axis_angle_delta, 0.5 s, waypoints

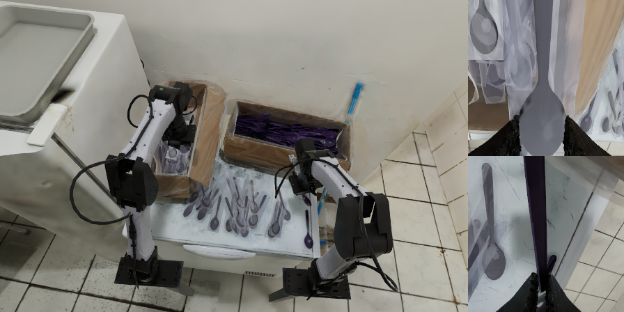R 299 -238 117, 8 -11 -99, 27 -95 13, 9. L 387 194 226, 1 -4 -100, -1 -100 4, 30. Camera -97 2 984, 52 2 -86, 6 -100 1

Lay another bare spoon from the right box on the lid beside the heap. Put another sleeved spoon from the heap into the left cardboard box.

right position: -4.5 -0.3 -4.0; rotation: 0.39 0.03 -0.92 16.7; gripper: 0.0
left position: 3.3 4.3 -5.7; rotation: 0.37 -0.43 -0.82 5.4; gripper: 0.0
